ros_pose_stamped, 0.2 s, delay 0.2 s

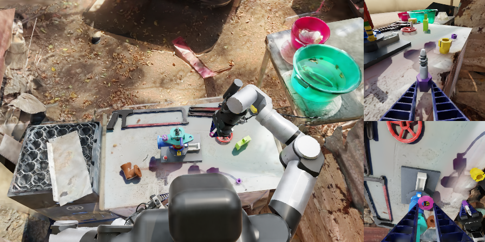R 436 -136 204, -4 25 -97, -98 -18 0, 26. L 201 59 31, 55 -81 -19, -83 -56 1, 25. Camera 18 17 1204, 44 -1 -90, -6 -100 -2
right_pose: {position: {x: 0.4358, y: -0.1359, z: 0.2043}, orientation: {x: -0.761, y: 0.636, z: 0.098, w: 0.085}}
right_gripper: {position: 0.0262}
left_pose: {position: {x: 0.2005, y: 0.0589, z: 0.0310}, orientation: {x: 0.682, y: -0.360, z: 0.561, w: 0.300}}
left_gripper: {position: 0.0246}

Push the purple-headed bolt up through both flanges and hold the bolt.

right_pose: {position: {x: 0.4357, y: -0.1359, z: 0.2042}, orientation: {x: -0.761, y: 0.636, z: 0.099, w: 0.085}}
right_gripper: {position: 0.0125}
left_pose: {position: {x: 0.2374, y: 0.0549, z: 0.0672}, orientation: {x: 0.748, y: -0.330, z: 0.453, w: 0.356}}
left_gripper: {position: 0.0098}
